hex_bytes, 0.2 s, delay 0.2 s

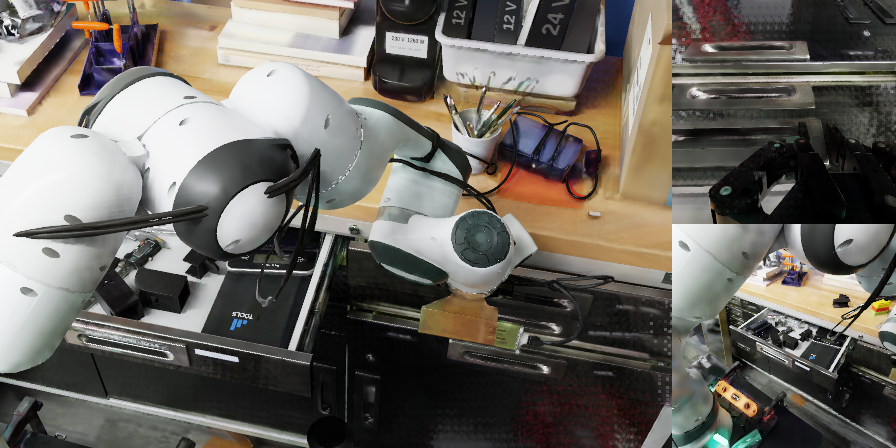R 205 965 805, 10 87 49, -97 -1 23, 19. Camera 1197, 0 71 70, 100 0 0

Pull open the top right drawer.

9F98016EA8108247F4FFF
